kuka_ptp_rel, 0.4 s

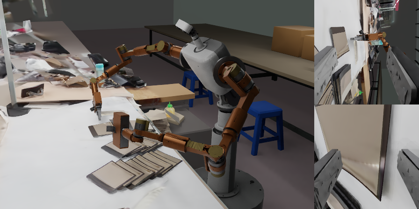R joints -30 20 47 -79 127 61 -1, 731 -418 49, 2 71 -71, -2 -71 -71, 41. L joints 9 47 -41 -87 -132 33 -10, 767 147 230, 18 -97 -14, -11 -16 98, 36. Base. Head -8 57. Camera 1060 1573 862, -33 -88 -34, -94 35 0

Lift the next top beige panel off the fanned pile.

R: PTP_REL {A1 0.23, A2 -1.90, A3 0.34, A4 -1.08, A5 1.10, A6 0.79, A7 0.51}
R: GRIP(42.0)
L: GRIP(34.4)
